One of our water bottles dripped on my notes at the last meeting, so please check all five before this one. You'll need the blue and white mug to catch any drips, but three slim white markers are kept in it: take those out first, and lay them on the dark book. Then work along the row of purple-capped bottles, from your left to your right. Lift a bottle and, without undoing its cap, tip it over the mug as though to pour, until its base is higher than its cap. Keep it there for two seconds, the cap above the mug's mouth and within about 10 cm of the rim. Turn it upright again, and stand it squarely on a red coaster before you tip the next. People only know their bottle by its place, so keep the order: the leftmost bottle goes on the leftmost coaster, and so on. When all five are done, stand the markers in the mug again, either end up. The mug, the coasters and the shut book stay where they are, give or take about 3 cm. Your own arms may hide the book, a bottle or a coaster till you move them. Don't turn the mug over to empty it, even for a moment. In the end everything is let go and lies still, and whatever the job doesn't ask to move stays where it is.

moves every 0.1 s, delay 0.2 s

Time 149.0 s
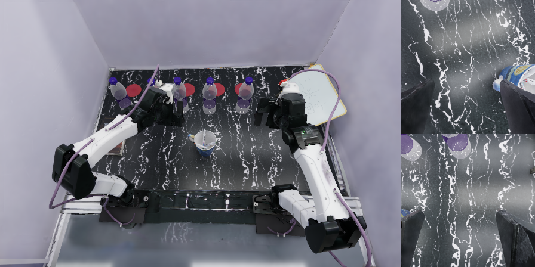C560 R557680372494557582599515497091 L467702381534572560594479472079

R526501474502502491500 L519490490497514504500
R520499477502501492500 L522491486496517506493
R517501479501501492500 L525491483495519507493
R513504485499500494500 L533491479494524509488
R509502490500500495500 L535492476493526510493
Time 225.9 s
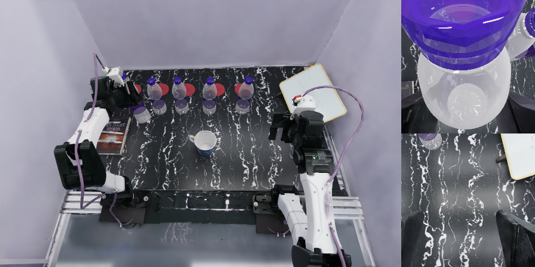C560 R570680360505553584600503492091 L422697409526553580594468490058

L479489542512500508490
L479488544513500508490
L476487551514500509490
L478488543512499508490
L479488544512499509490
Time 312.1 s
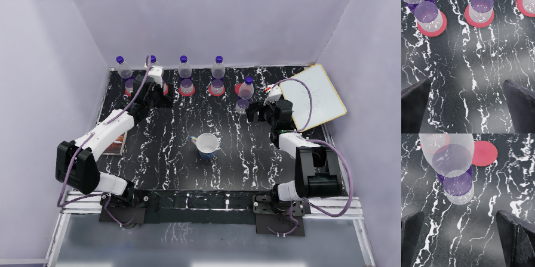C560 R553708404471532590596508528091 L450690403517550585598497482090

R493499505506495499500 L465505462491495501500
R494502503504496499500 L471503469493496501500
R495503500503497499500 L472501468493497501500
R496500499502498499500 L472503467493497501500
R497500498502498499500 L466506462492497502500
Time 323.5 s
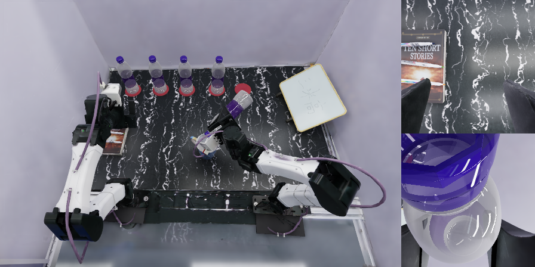C560 R518689382469523592458410509058 L420685375502559581600499498090

R499503500
R499503500
R499503500
R499503500
R499503500
R499503500
R500502500
R500502500
R500502500
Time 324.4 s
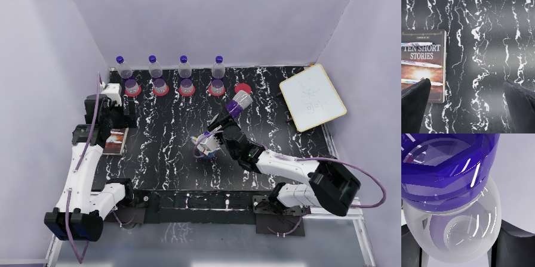C560 R517689381468523592458410508058 L420685375502559581600499498090

hold
hold
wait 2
R501500501499501504490
R501500501498502507490
R503499504495503514490
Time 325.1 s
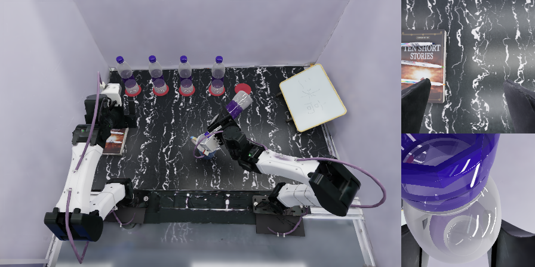C560 R517690381468524592458410509058 L420685375502559581600499498090

R504498507493504519490
R505497512492504524490
R505494517491505527490
R503490521492505529490
R500487525492505531490
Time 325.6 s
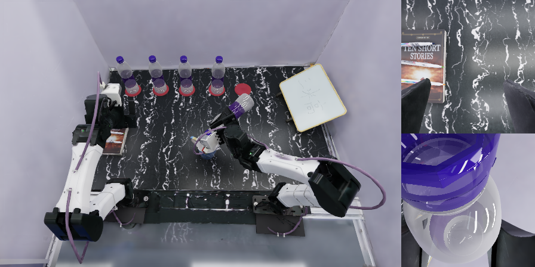C560 R520693383469527591476405520058 L420685375502559581600499498090

R499486529493505531490
R499487532493505531490
R500488536493505531490
R500486539494504532490
R500484543496504533490
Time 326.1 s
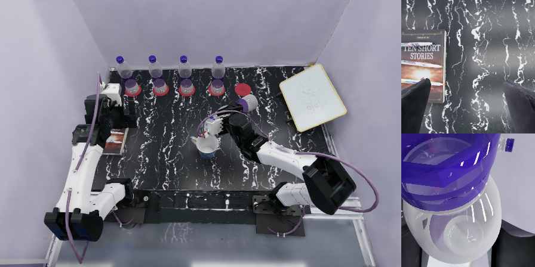C560 R524695393471530591509406534058 L420685375502559581600499498090

R500482546497504533490
R500480548498505533490
R500478550499504532490
R497476539502502526490
R498476539502502525490
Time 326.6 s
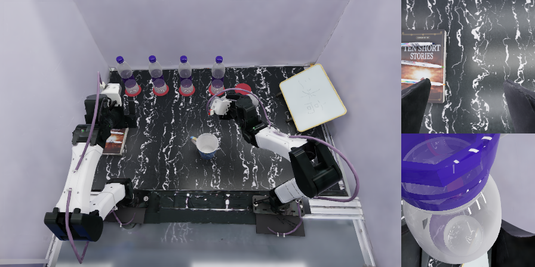C560 R529699408472533590542420542058 L420685375502559581600499498090

R499477541502503525490
R499476540503502522490
R503477544503503522490
R506478544502504523490
R504477542503503521490
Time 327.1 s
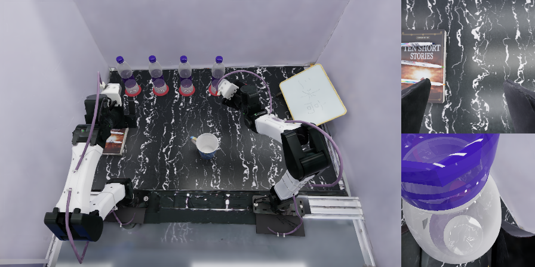C560 R533700420473533590563435543058 L420685375502559581600499498090

R505478544503503522490
R506480545502503523490
R505479543502502522490
R507480545502503522490
R509481544501504523490
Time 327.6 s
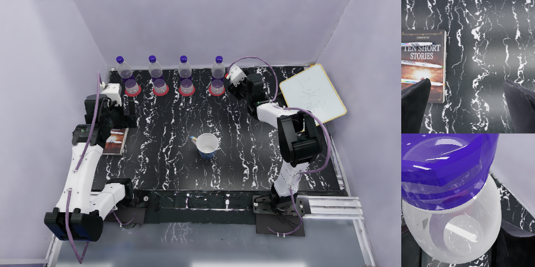C560 R538702435474532591579453539058 L420685375502559581600499498090

R506482538501502521490
R507485538500503522490
R508489536498503523490
R503487529499502519490
R503488526499502520490
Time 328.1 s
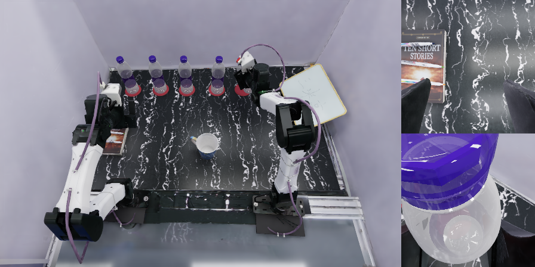C560 R544703449475530592591474533058 L420685375502559581600499498090

R503489522498502521490
R500486520500501518490
R500489517500501517490
R499491512500501517490
R496488510502500514490
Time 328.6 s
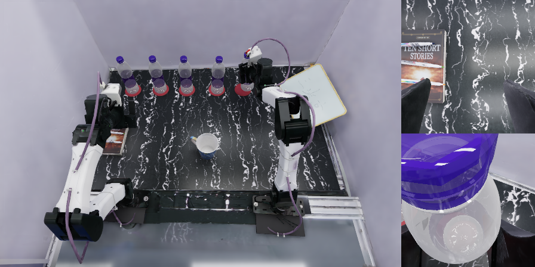C560 R547706456475531592596493528058 L420685375502559581600499498090

R495489509503499510490
R495486508505499507490
R495484508507498505490
R495484509507498504490
R496487508507498504490
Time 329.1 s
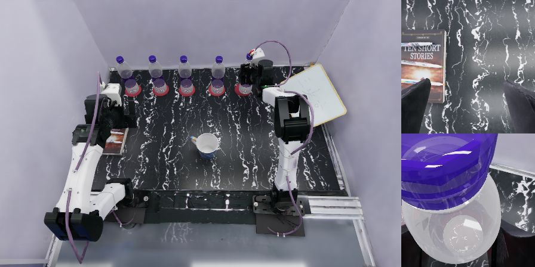C560 R547710456475534591597503525058 L420685375502559581600499498090

R496487508507498504490
R496488507507498503490
R496489506507498503490
R496488506506498503490
R496488505506498503490
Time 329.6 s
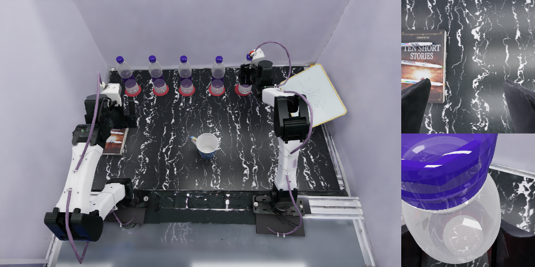C560 R547711457475533591597504525058 L420685375502559581600499498090

R496489504505498503490
R496489504505498503490
R496488504505498503490
R496489504505498503490
R497489504505498503490
R498492503504498502490
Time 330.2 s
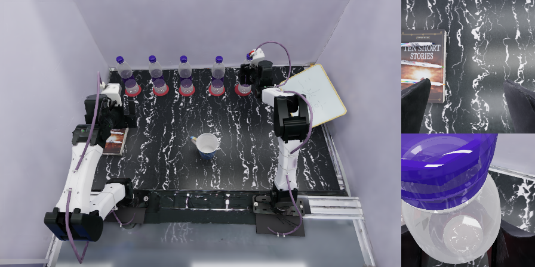C560 R546710458474531592597504526058 L420685375502559581600499498090

R499495502
R500498501
hold
hold
hold
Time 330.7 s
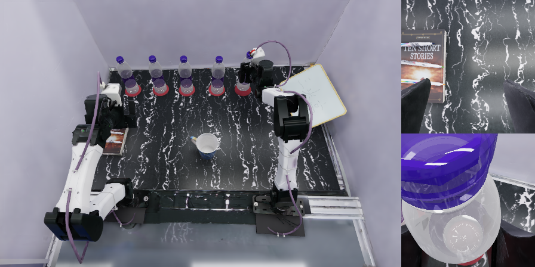C560 R545708459472526592596505528058 L420685375502559581600499498090

R501504500
R501508500
R501510500
R501511499
R501512499
R500510498
R500510498
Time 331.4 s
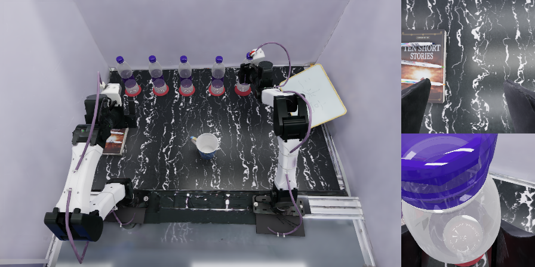C560 R546710459472527592596505528058 L420685375502559581600499498090

R500511498
R500508498
R500507498
R500506497499500499533
R500505497499501499533
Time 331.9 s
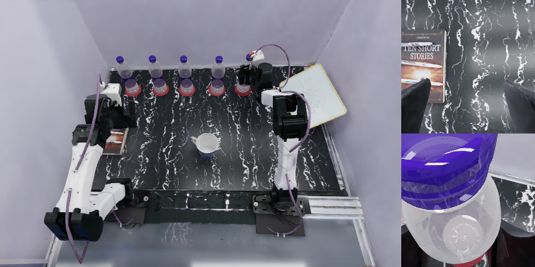C560 R546712459472526592596505528058 L420685375502559581600499498090

R500505497499500499531
R501514494495501499500
R501520492492501499500
R501521492491501499500
R500519493492500499500
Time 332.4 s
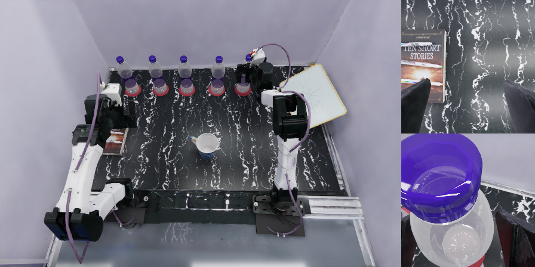C560 R546708461472520594596504528090 L420685375502559581600499498090

R500516494493500499500
R500511495495500500500
R500507497497500500500
R500502499
hold
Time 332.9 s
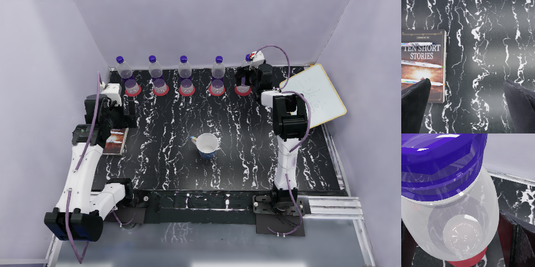C560 R546713459472527592596505528090 L420685375502559581600499498090

R500497501
R500497501
R500497501
R500497501
R500497501
R500497501
R499497501
R499497501
R503494491 L499501500499502501500
R508492481 L499502501498505503500
R513488469 L498504503495510505500
R517479464 L498505504494514507500
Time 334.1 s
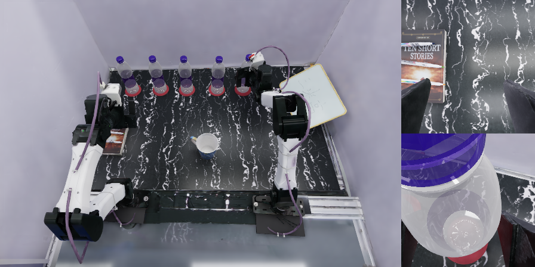C560 R546715456472529592596506527090 L419685375502559581600500498090

R517475469504500500500 L499504505493515507500
R515476468501501499500 L500501505494517507495
R513480466496503499500 L501499504494519507495
R512487464492503498500 L500497504495518507500
R513491461489505498500 L500499504495519507493
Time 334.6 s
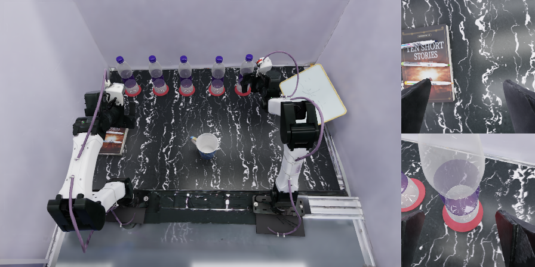C560 R552707443474528593597506525090 L417690377507568573599507485086

R515495459487506498500 L500502504494520507494
R516503457485507497500 L499502503494519507495
R517505455484508497500 L499502504494519507493
R517506454484509497500 L499502504494519506493
R517507454484509498500 L499503504494519506495
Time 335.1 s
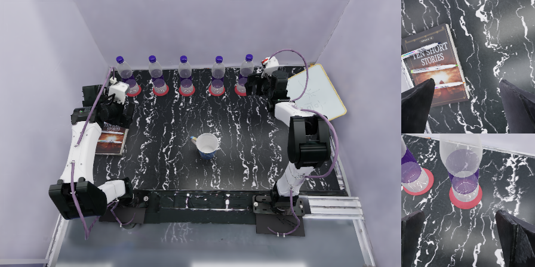C560 R555697428478534591598506521090 L414693379513575565593513466078

R517507453485509498500 L498504504494519506494
R517508452485509498500 L498504504494520506494
R517510453484509498500 L498503504494519505495
R517510452484509499500 L497503505494519505493
R517510452484509499500 L497504504493519505493
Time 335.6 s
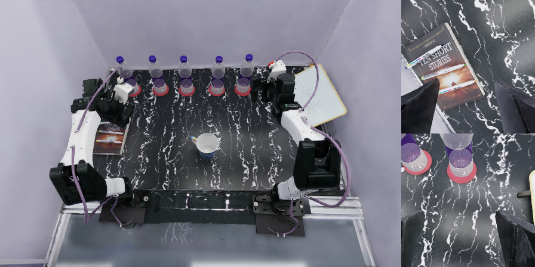C560 R559691412487543589599505513090 L411697382517582555584518448068

R517513451485509499500 L497505503493519505495
R516512450485509499500 L497506503493519505493
R516512450485509499500 L497506503493519505494
R515512451485509499500 L496506503493519504500
R516512450486509499500 L495506503492519504493
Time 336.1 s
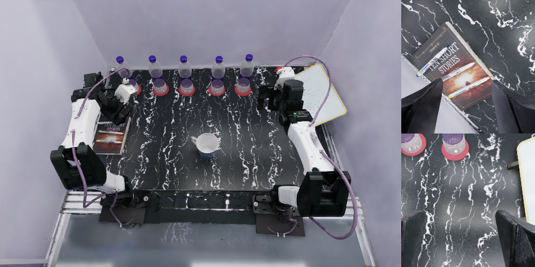C560 R564686396494549587600504505090 L407701385519588544570519431056

R515513449486509499500 L494507503492519504493
R515514450486508499500 L495507502492518504495
R513514456486507499500 L492509503491520506495
R512516461486506499500 L489511504490522507495
R509518474488505500500 L484514505489524509500
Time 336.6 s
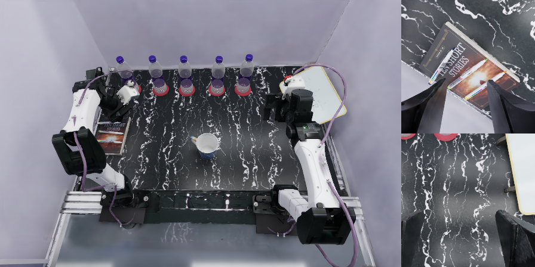C560 R568681379501553585600503497090 L404705389520593532554517417049

R506516484490504500500 L482516504488524509500
R504514493492503500500 L480516503487525509500
R504513496492503500500 L480514503488524509500
R503512498493502500500 L485509500490519507500
R503511498494502500500 L488507496491517505500
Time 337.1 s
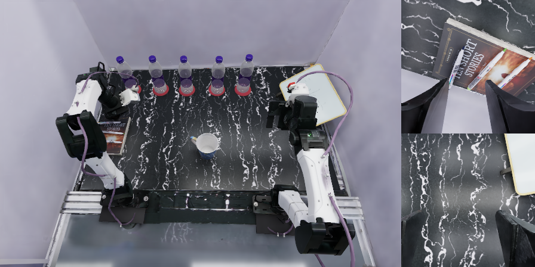C560 R569683373503557582600503494090 L396712395516597516529511405045

R503507499496502500500 L490504495492515504500
R502505500497502500500 L490503497492513504500
R502502500 L491504496492511503500
L492504495492510502500
R500497501 L495501493493507501500
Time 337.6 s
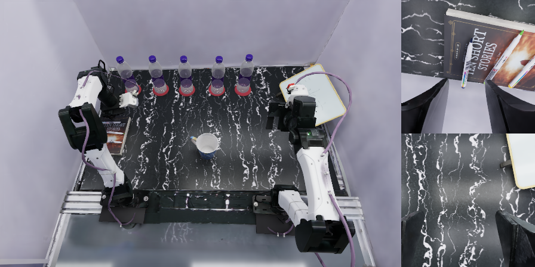C560 R570686372505562579600503492090 L391716398511599509512508401045

R500496501 L496500493494507501500
R500496501 L496500493494507501500
R500496501 L495502494493507501500
R500497501 L496502494493506501500
R500497502 L498500493494504500500
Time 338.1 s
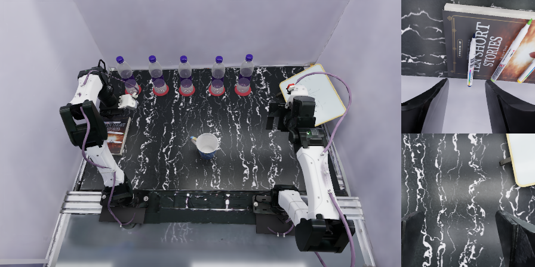C560 R570686372505562578600503492090 L389717399509599506504505400045

R500497502 L500498490495503499500
R500497501 L501496490495502499500
R499497501 L501496490495501499500
R499498501 L501496490495501499500
L502497491496501499500
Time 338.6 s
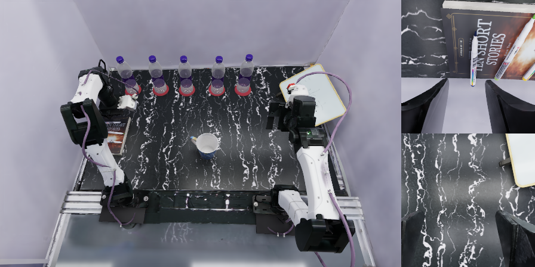C560 R570686372505562579600503491090 L388718399508600504501504400045

L502499492496500499500
L501500495
L501500498
hold
hold
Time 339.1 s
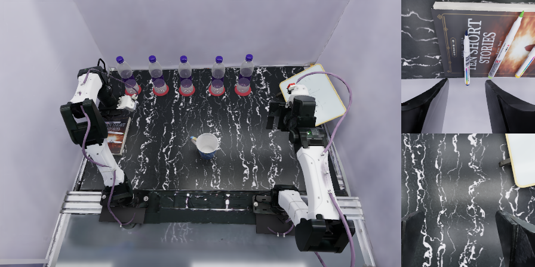C560 R570686372505562579600503491090 L388717397509600500500500400045

hold
hold
L500507501501500500489
L499513501501500500489
L499523501501500500487
L499530500500500500494
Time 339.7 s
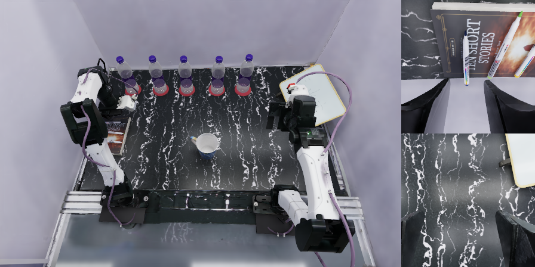C560 R570686372505561579600503491090 L388717397509600499500499400035

L499528501
L499525502
L499521503
L500519502
L500515501
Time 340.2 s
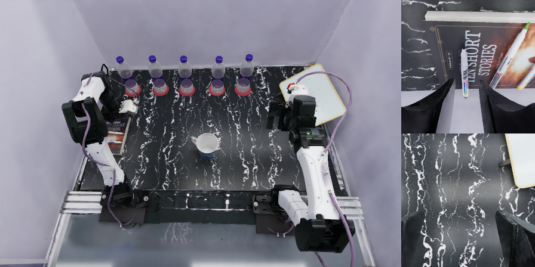C560 R570685372505561579600503491090 L388726397509600498501498400030

L500514501
L500514500
L500515499
L500516498
L500516498
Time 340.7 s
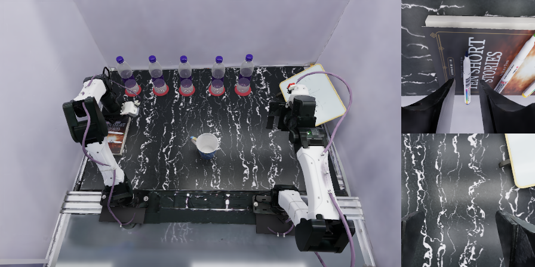C560 R570685372505561579600503491090 L388729397509600499501499400030

L500512499
L500510499
L500507499
L500507498
L501507497
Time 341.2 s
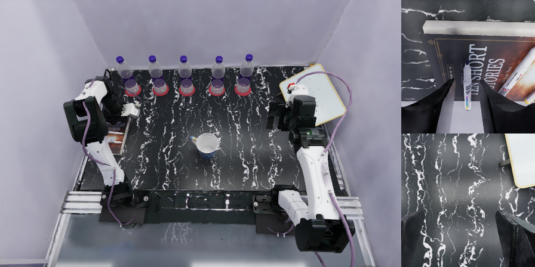C560 R570685372505561579600503491090 L388731398509600500501499400030

L501507497
L500505498
L500502500
hold
hold
